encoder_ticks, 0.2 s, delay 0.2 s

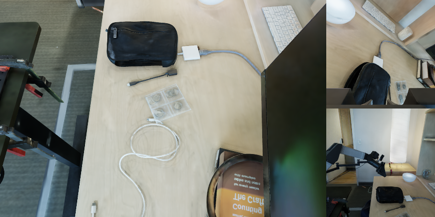R joints 39 132 109 -23 46 -8, 503 245 177, 83 -25 -50, 13 -79 60, 26. Camera 567 -324 542, 4 46 -89, 100 -7 1
2491,3550,3287,1789,2567,1962,26

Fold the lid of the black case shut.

2479,3494,3243,1755,2503,1988,26
